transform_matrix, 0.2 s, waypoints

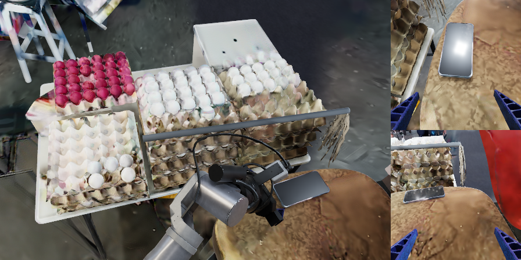R 334 -318 272, 92 26 -29, 26 -97 -3, 103. L 498 12 206, 44 -63 -64, -83 -56 -1, 103. Camera 126 224 953, 60 2 -80, 12 -99 6
right matrix: 0.285 0.260 0.923 0.334 0.051 -0.965 0.256 -0.318 0.957 -0.026 -0.289 0.272; gripper: 0.103
left matrix: 0.356 -0.826 0.436 0.498 -0.530 -0.563 -0.634 0.012 0.769 -0.005 -0.639 0.206; gripper: 0.103

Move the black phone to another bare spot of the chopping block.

left matrix: 0.370 -0.810 0.454 0.504 -0.517 -0.586 -0.624 0.003 0.772 -0.004 -0.636 0.201
